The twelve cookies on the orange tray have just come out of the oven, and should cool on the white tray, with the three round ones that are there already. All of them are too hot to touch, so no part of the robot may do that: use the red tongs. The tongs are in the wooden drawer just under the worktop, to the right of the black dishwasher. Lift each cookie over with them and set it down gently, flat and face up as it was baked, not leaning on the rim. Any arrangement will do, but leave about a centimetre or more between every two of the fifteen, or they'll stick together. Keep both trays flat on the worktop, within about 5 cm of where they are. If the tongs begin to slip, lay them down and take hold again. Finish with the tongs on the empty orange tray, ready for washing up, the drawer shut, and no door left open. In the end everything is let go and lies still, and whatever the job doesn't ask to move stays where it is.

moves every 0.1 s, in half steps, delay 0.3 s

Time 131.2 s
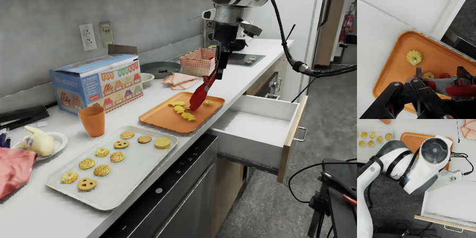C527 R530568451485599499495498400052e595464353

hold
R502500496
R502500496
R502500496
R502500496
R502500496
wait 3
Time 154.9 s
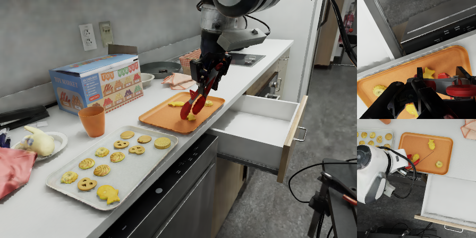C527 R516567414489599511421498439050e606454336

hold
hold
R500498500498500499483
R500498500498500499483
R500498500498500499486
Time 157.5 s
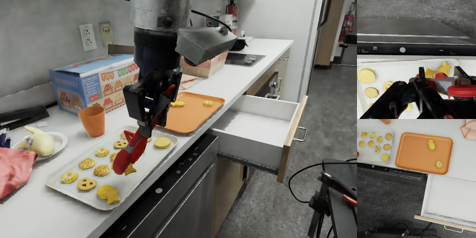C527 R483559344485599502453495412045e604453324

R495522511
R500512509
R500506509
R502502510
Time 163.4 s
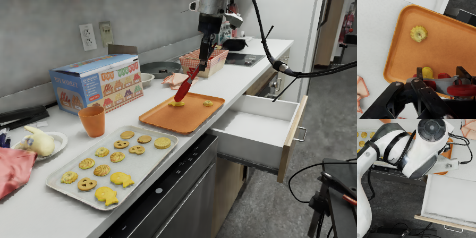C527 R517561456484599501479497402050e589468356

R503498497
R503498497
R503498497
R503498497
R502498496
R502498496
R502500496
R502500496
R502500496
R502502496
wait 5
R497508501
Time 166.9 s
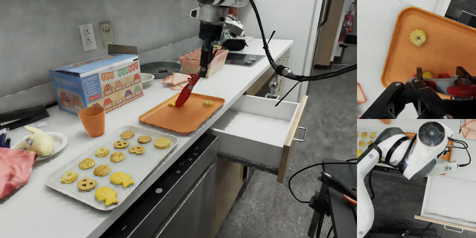C527 R517567455484599501479498402050e588469356

hold
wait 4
R503498499498500499482
R503500499498500499482
R501500498498500499485
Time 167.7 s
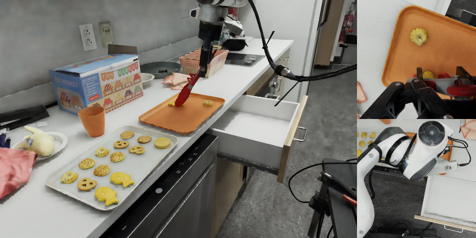C527 R517567456484599501479498402050e588469357

R501500498500500500489
R501484498500500500489
R501470498500500500489
R497444488500502500490
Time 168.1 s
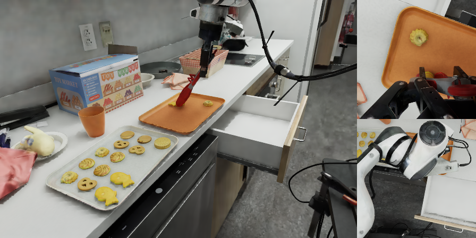C527 R518567456484599501479497402043e588469357

R495424476501506498490
R482432422501512498490
R472446372501516498490
R464468324502518496490
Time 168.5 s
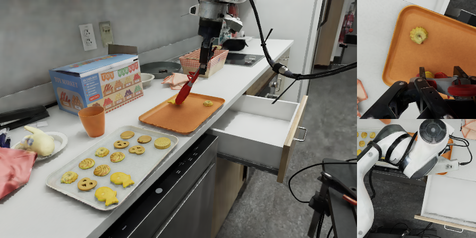C527 R517563456484599500479497402043e589469356

R466486299503518497490
R470494292505518498490
R476498293504518500490
R479496296505520502490
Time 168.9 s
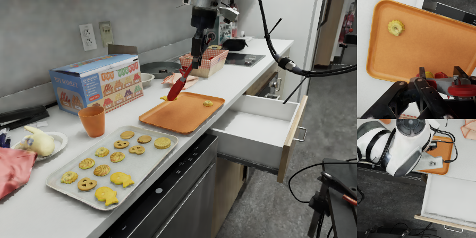C527 R509556441484599500473495404043e592464349

R479496300505520502490
R478494302507518503490
R475494303507518503490
R472494306507518503490
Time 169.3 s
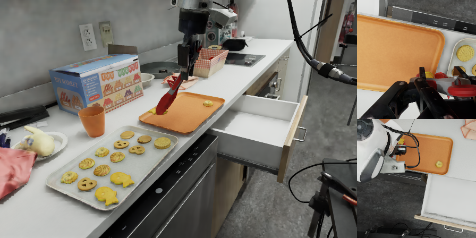C527 R501555412486599501465495406043e598457338

R471494308507518505490
R472498317507518505490
R473502324507518505490
R485524371507516505490
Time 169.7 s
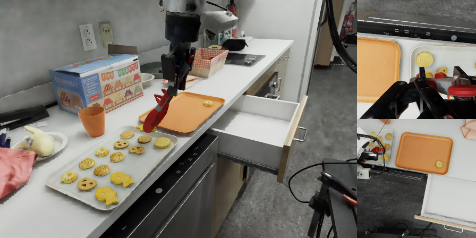C527 R494555382487599502457496410043e604453330

R494544414507514505490
R505550463507510503490
R509550491507506503490
R506542501507504503490
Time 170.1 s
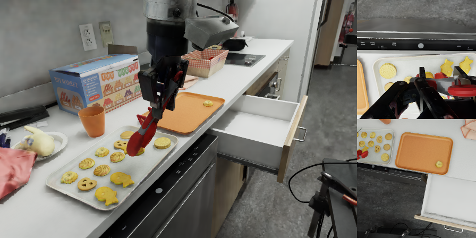C527 R487557357486599503451496413043e605452326

R504536500507502505490
R504524500507502505490
R505514498507502505490
R507506499507502505490
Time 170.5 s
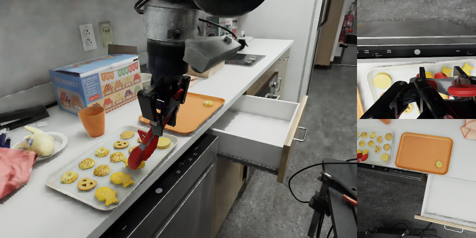C527 R488563354487599503448496415043e604453326

R507502499507502505490
R507500499507500503490
R507500499507500503490
R509500495
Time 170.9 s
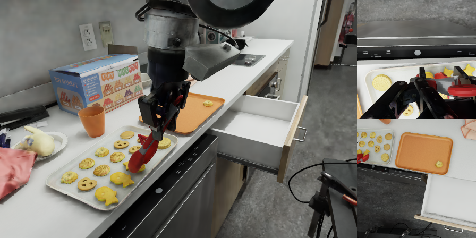C527 R487566354486599504448496415043e602453326

R508498492
R507494490
R505494493
R502494496
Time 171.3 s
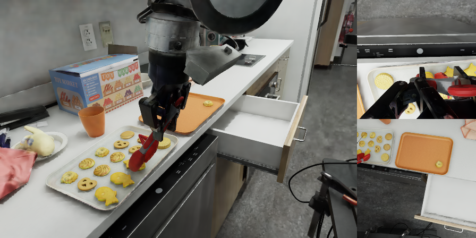C527 R488566355486599506447498415043e603453326

hold
hold
hold
hold
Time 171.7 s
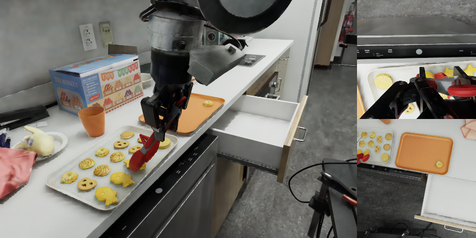C527 R488566354485599507448498415043e604453325

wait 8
R499502502500500500514
R499500502500500500507
R497484501500500500507
R497470501
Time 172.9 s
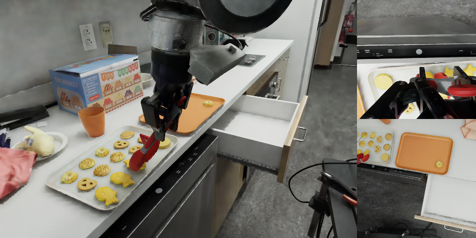C527 R488566354485599507448498415043e604453325

R505444513
R515422524
R549430572
R579446618
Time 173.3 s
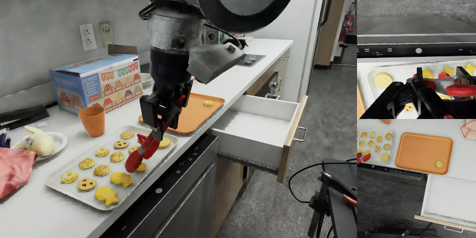C527 R488564354484599507448498415050e605453325

R603470653
R617490665
R621500661
R617502650496496498500
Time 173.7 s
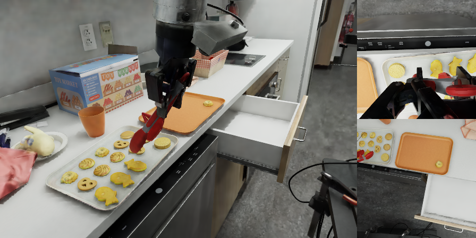C527 R492556365484598508446498416050e609451327

R611500645496496500500
R603498642493496501500
R602498641492496503500
R597498646492496503500
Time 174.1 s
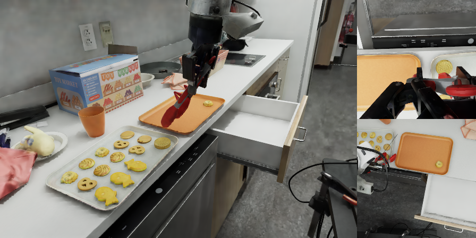C527 R509556394486599510446501416050e615451330

R593500650495496502500
R586502656495496502500
R577506652495496502500
R570508649496496500500
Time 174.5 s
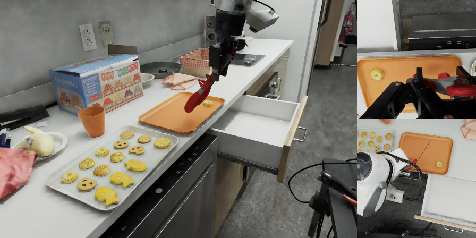C527 R527556417486599509445500416050e616451334

R547520612496494500500
R524530579497494501500
R500524539497494501500
R490514517
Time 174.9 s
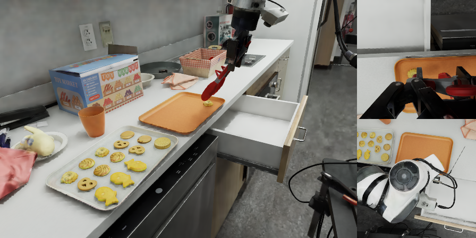C527 R542557440486599508445499416050e612453339

R485502509
R486494507498498505500
R488492503498498505500
R488494503498498505500
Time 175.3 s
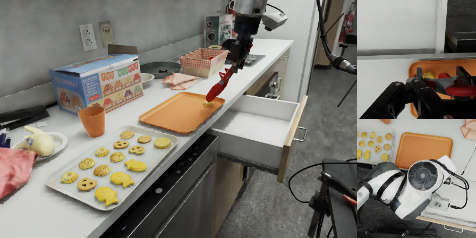C527 R545561446488599507446500416050e607455343

R492496503
R496498500
hold
hold
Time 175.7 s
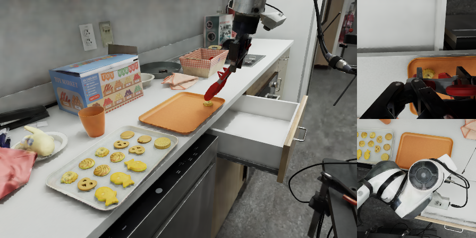C527 R543561447486599507446499416050e606455343

hold
hold
hold
hold
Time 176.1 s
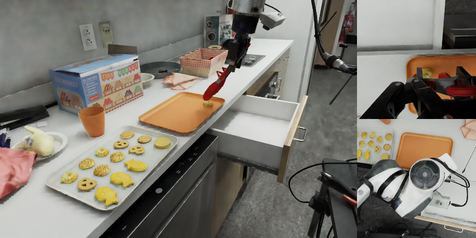C527 R543561447485599506447498415050e606456344

hold
R500510500
R501518498497498501500
R503526499
R502530501
R502530501
R497528501
R497520501
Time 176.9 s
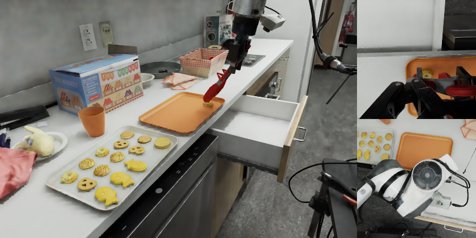C527 R543563447485599505447496415050e605456344

R497512503
R496506505
R496502505505502502500
R496502505505502502500
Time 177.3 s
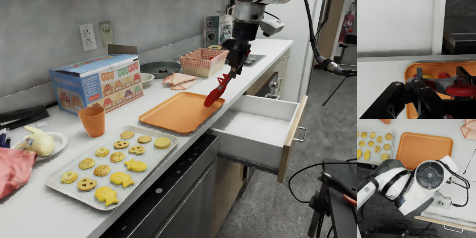C527 R544566446486599503448495415050e603457345

R496502505505502502500
hold
R501504498
R503504497
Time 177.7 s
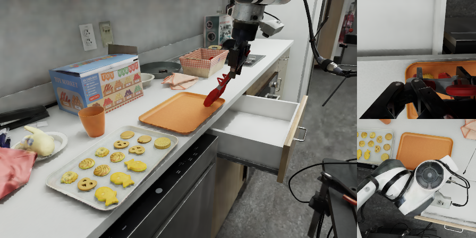C527 R543566447486599504448496415050e603457345

R502502495
R502498496
R500496496
R500496496
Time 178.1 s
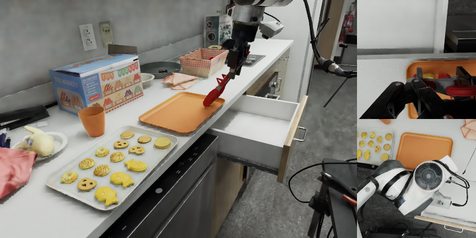C527 R543567447485599506448497415050e603457345

R502496496
R502496496
R502496496
R501496498
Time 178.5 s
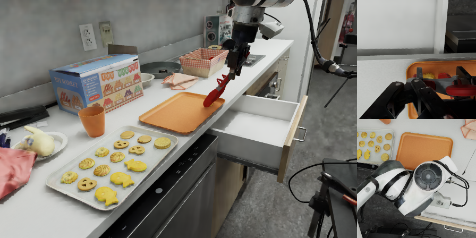C527 R543567447485599506447497415050e603457345

hold
hold
hold
hold
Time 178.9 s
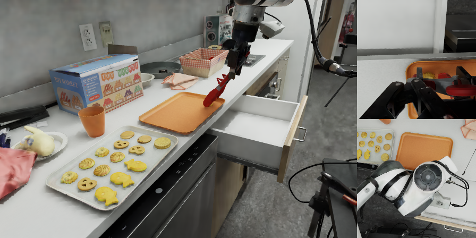C527 R543567447485599506447497415050e604457345

hold
R502502501500498500483
R502502501500500500483
R502500501500500500486
R502502501501500498489
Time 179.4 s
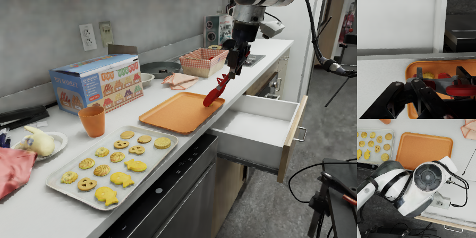C527 R543567447485599506447497415049e604457345

R502488501501498498489
R502474501501498498489
R496448489
R492426479498498499491
R464432429496496498495
